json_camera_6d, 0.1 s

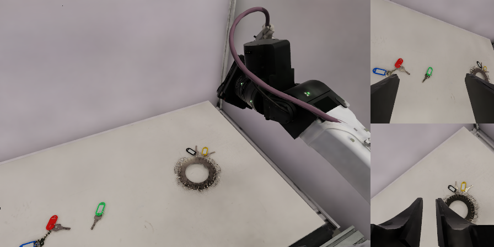R 100 -84 588, -15 -38 91, 90 34 28, 19. L -365 171 398, -26 -48 84, 81 -58 -9, 86. Camera 714, 0 -75 -66
{"right": {"position": [0.100, -0.084, 0.588], "rotation": [0.415, -0.861, -0.294, 0.898, 0.336, 0.285], "gripper": 0.019}, "left": {"position": [-0.365, 0.171, 0.398], "rotation": [-0.532, -0.656, -0.535, 0.807, -0.585, -0.085], "gripper": 0.086}}

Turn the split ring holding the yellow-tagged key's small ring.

{"right": {"position": [0.094, -0.060, 0.622], "rotation": [0.390, -0.894, -0.220, 0.917, 0.354, 0.185], "gripper": 0.019}, "left": {"position": [-0.365, 0.171, 0.398], "rotation": [-0.532, -0.656, -0.535, 0.807, -0.585, -0.085], "gripper": 0.086}}
